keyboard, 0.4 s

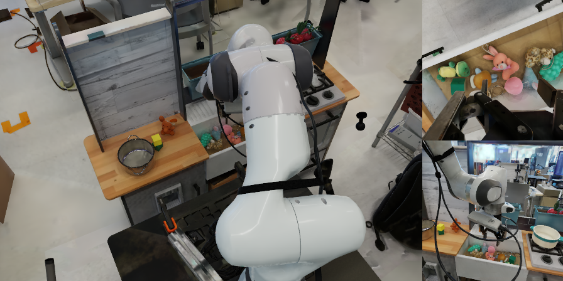R 97 1098 942, 1 100 -2, -100 1 -10, 69. Camera 1140, 0 79 61, 100 0 0

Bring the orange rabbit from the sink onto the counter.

> w1 x1
